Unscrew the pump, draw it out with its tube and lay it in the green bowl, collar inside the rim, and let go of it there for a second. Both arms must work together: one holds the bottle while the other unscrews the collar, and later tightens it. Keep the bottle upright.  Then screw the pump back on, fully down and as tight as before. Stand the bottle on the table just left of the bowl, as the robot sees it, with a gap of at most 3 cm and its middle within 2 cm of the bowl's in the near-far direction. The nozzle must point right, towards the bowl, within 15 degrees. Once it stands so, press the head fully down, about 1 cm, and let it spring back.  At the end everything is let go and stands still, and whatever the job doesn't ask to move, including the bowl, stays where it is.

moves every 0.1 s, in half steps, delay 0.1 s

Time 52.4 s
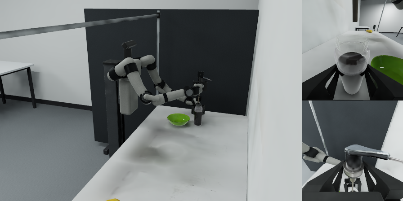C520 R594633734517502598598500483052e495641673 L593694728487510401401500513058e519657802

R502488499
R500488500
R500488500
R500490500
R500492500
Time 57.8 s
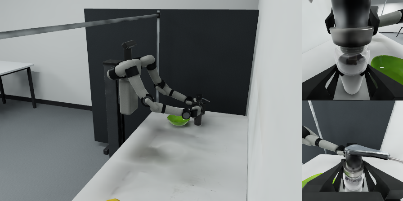C520 R594674733519500598598500481052e497649685 L593694728487510401401500513058e519657802

R499504503
R497504503
R496508501
R496512501
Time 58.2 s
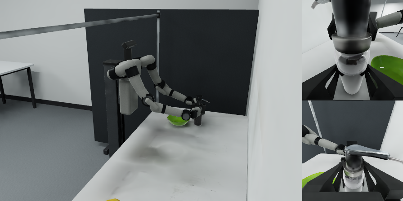C520 R594675733519500598598500481052e497649686 L593694728487510401401500513058e519657802

R497512499e508488499
R497512499e505488496
R497510499
R497510499
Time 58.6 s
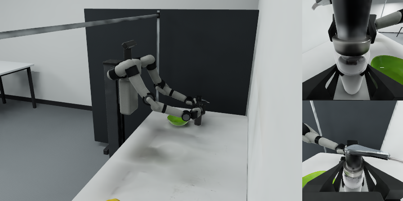C520 R594676733518500598598498482052e499647686 L593694728487510401401500513058e519657802

R497508497
R497510499
R497508499
R497506499
R497508499
R498504501
R498504501
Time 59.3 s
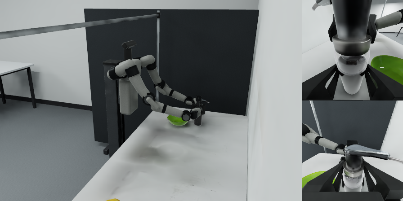C520 R594676733518499598598498482052e498648686 L593694728487510401401500513058e519657802

R498504501499510503490 L500498500500492500490
R501504502499520503490 L502498499500486500490
R494508496500528500490 L498498494498482501490
R495504491500532500490 L498498494499478503490
R493508492498534501490 L495498493498476501490
